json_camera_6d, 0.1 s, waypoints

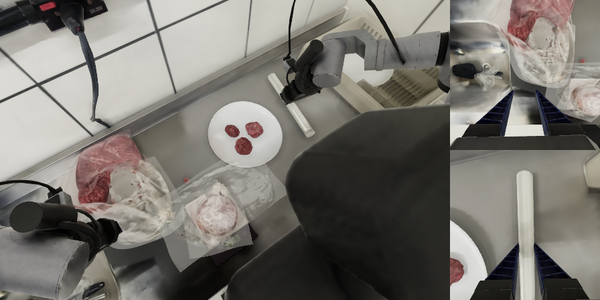R 235 -176 889, -14 12 98, 91 -37 18, 31. L -280 206 562, -16 22 96, 83 -51 25, 51. Camera 750, 0 -42 -91
{"right": {"position": [0.235, -0.176, 0.889], "rotation": [-0.382, -0.922, 0.060, 0.913, -0.367, 0.177], "gripper": 0.031}, "left": {"position": [-0.280, 0.206, 0.562], "rotation": [-0.541, -0.835, 0.101, 0.826, -0.506, 0.247], "gripper": 0.051}}

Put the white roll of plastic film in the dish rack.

{"right": {"position": [0.235, -0.189, 0.861], "rotation": [-0.372, -0.927, 0.056, 0.918, -0.358, 0.173], "gripper": 0.022}, "left": {"position": [-0.279, 0.206, 0.562], "rotation": [-0.538, -0.837, 0.100, 0.829, -0.503, 0.245], "gripper": 0.052}}
